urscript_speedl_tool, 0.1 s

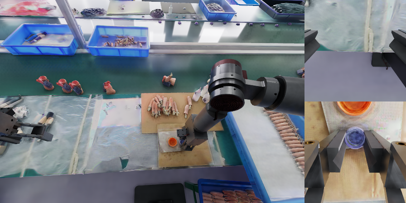R 163 559 141, 0 100 0, 5 0 100, 21. L -352 412 106, 2 100 3, 100 -3 8, 82. Camera 563, 4 85 53, 100 -4 0

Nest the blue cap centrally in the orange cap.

speedl(in_tool([-0.004, 0.002, -0.201, 0.00, 0.00, 0.00]), a=5) # right
rq_move(255) # right
speedl(in_tool([0.000, 0.000, 0.000, 0.00, 0.00, 0.00]), a=5) # left
rq_move(2) # left
